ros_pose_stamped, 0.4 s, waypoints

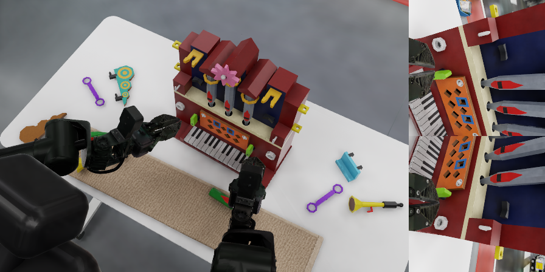R 528 -171 125, 87 25 -42, 27 -96 0, 0. L 527 70 120, 86 -31 -40, -37 -93 -8, 6. Camera 5 -327 1204, 42 25 -87, 51 -86 0
right_pose: {position: {x: 0.5280, y: -0.1709, z: 0.1254}, orientation: {x: -0.834, y: -0.114, z: -0.534, w: 0.075}}
right_gripper: {position: 0.0000}
left_pose: {position: {x: 0.5270, y: 0.0701, z: 0.1203}, orientation: {x: 0.817, y: -0.180, z: 0.544, w: 0.069}}
left_gripper: {position: 0.0055}

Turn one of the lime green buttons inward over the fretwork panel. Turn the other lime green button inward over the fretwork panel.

right_pose: {position: {x: 0.5280, y: -0.1701, z: 0.1244}, orientation: {x: -0.835, y: -0.114, z: -0.533, w: 0.076}}
left_pose: {position: {x: 0.5375, y: 0.0787, z: 0.1224}, orientation: {x: 0.832, y: -0.145, z: 0.528, w: 0.090}}
left_gripper: {position: 0.0000}
